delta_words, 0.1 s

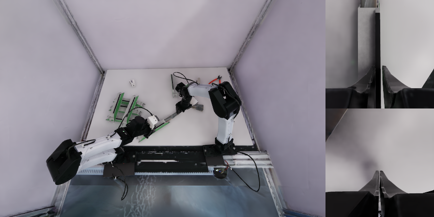R 90 827 428, -9 99 -8, 55 -2 -83, 0. L -83 797 293, 65 62 44, 56 0 -83, 7. Camera 852, -3 87 49, 100 3 0

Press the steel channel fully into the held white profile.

R left 41 up 10 near 28 tipnear 3 ccw 1 tipleft 5 L right 0 close 7
